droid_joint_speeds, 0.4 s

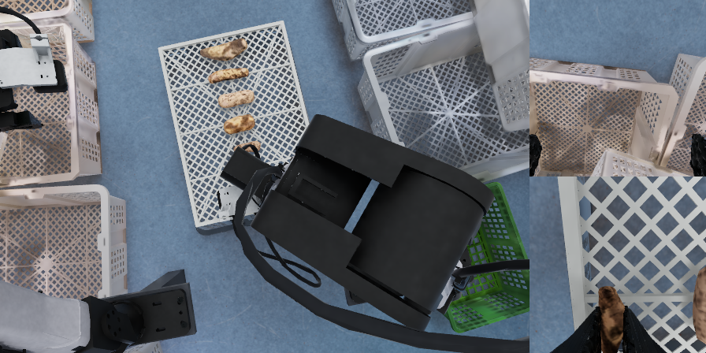R joints 49 123 35 6 -8 -41, 157 -19 163, -1 18 -98, 100 2 -1, 14. L joints 14 120 91 -61 0 100, 380 325 343, -2 0 -100, -100 -5 2, 93. Camera 143 -17 862, 9 -2 -100, -17 -98 1

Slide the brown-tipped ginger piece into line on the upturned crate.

[0.01, 0.01, 0.00, 0.00, 0.00, 0.01, 1.00, 0.00, 0.00, 0.00, 0.00, 0.00, 0.00, 0.00]
